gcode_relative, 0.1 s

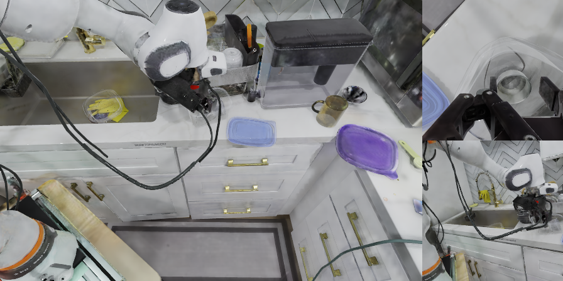R 581 -100 43, 15 3 -99, 9 100 4, 53. Camera 163 -448 569, 49 36 -79, 59 -81 0

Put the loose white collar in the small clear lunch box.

G91 G1 X-5.2 Y-7.1 Z22.0 A0.4 B0.1 C-0.6 S52.3
